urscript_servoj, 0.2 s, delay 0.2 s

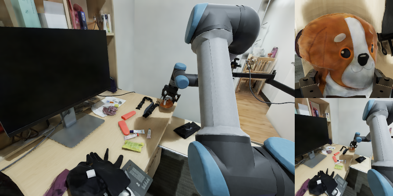R joints -249 -44 90 -145 -82 -154, 609 413 43, 10 18 -98, 6 98 18, 59. Camera -303 222 533, 82 33 -46, 40 -92 6
servoj([-4.3449, -0.7662, 1.5701, -2.5345, -1.4391, -2.6925])
rq_move(77)

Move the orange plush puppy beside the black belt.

servoj([-4.3433, -0.7430, 1.5598, -2.5484, -1.4389, -2.6935])
rq_move(1)
